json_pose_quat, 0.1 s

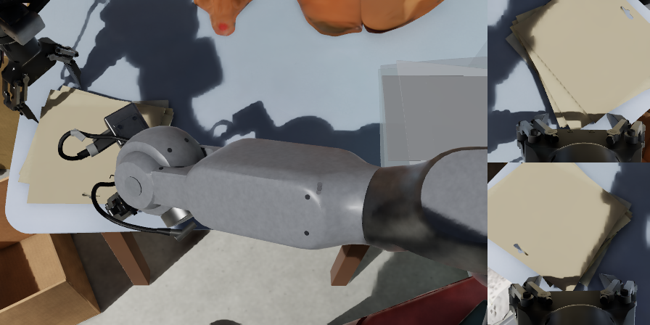R 416 213 11, 19 27 -94, 82 -58 0, 88. L 510 412 11, -8 -21 -97, -94 35 0, 88. Camera 119 -50 934, 39 14 -91, 34 -94 0
{"right": {"position": [0.416, 0.213, 0.011], "rotation": [0.078, -0.876, -0.452, -0.151], "gripper": 0.088}, "left": {"position": [0.510, 0.412, 0.011], "rotation": [0.092, 0.568, -0.815, 0.063], "gripper": 0.088}}

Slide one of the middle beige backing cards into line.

{"right": {"position": [0.427, 0.211, 0.012], "rotation": [0.089, -0.850, -0.497, -0.149], "gripper": 0.087}, "left": {"position": [0.505, 0.409, 0.012], "rotation": [0.090, 0.590, -0.800, 0.066]}}
